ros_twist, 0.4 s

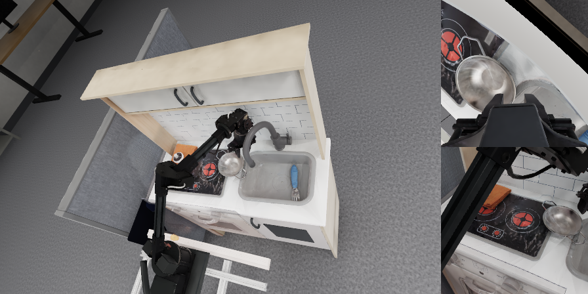R 384 -134 60, -25 27 -93, 61 -70 -37, 27. Camera 16 -500 764, 41 49 -76, 26 -87 -42

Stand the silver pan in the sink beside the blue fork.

twist: {linear: {x: -0.026, y: 0.019, z: -0.068}, angular: {x: 0.01, y: -0.04, z: 0.00}}
gripper: {position: 0.026}
